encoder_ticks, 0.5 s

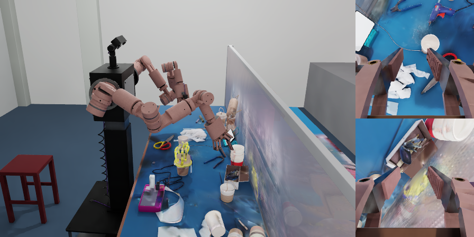R joints -27 47 56 -75 59 86 -99, 609 -346 182, 44 12 -89, 68 61 42, 47. L joints -128 -96 130 -134 -29 123 -24, 370 136 204, 26 -43 -87, -87 -50 -1, 41. Camera 510 -1775 870, -10 93 -34, 99 10 0
1736,2582,2686,1190,2725,3030,925,47,597,957,3533,525,1715,3442,1775,41

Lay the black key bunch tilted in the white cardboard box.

1727,2584,2709,1181,2715,3043,924,46,597,957,3533,525,1715,3442,1775,42
